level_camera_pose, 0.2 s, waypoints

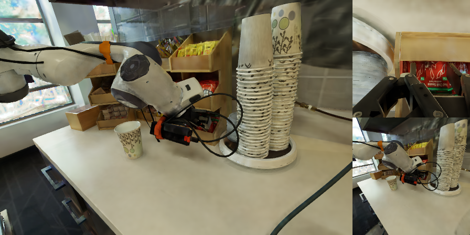R 55 276 561, 44 72 54, -78 0 62, 47. Camera 338, -5 38 92, 99 12 0
R514569390544572554422500562047

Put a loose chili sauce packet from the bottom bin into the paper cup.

R514568390544571555422500562046
